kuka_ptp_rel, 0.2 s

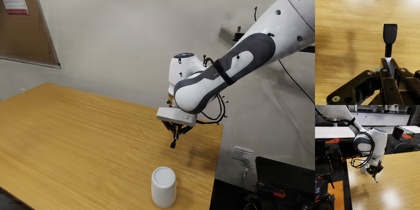R joints 10 18 -24 -123 9 140 69, 558 -133 128, 2 0 -100, 100 1 2, 9. Camera 445 384 618, 30 -79 -54, -94 -35 -1

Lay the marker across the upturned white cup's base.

PTP_REL {A1 2.58, A2 -2.02, A3 0.48, A4 -0.83, A5 -1.41, A6 -0.92, A7 4.23}
GRIP(0.0)
